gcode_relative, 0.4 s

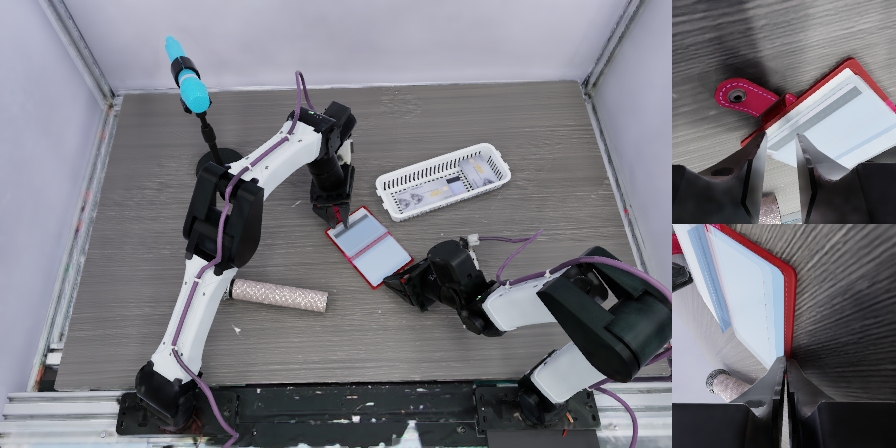R 240 -76 13, 59 45 -67, -53 -41 -74, 0. L 371 24 21, -6 -23 -97, -10 -97 23, 24. Camera -166 14 960, 49 2 -87, -1 -100 -2

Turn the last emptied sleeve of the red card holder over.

T2 G91 G1 X-0.1 Y0.1 Z-0.2 A0.0 B0.0 C0.0 S23.7
